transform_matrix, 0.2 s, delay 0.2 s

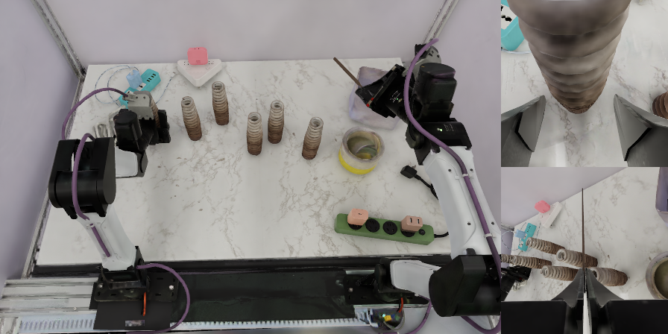R 378 -228 304, 89 29 -34, 4 -81 -59, 3. L 462 322 50, 93 -4 -37, -3 -100 2, 76. Camera -184 15 936, 49 1 -87, 2 -100 -1
right matrix: 0.446 0.041 0.894 0.378 -0.515 -0.805 0.293 -0.228 0.732 -0.592 -0.338 0.304; gripper: 0.003
left matrix: 0.374 -0.033 0.927 0.462 0.008 -0.999 -0.038 0.322 0.928 0.022 -0.373 0.050; gripper: 0.076

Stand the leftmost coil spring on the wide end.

right matrix: 0.542 0.186 0.819 0.414 0.017 -0.977 0.210 -0.353 0.840 -0.100 -0.533 0.268; gripper: 0.000
left matrix: 0.298 -0.037 0.954 0.387 -0.004 -0.999 -0.038 0.322 0.955 0.007 -0.298 0.121
